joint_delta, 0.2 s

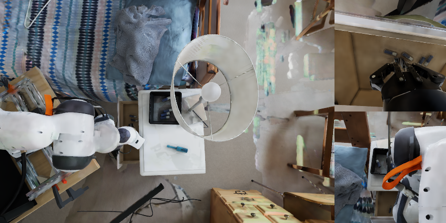R joints -35 73 -5 -118 -19 194 7, 336 -241 -84, 2 -1 -100, 40 91 0, 18. Camera 501 -345 1230, 6 9 -99, 84 -54 0

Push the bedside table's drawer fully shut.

R495492502491497497499499
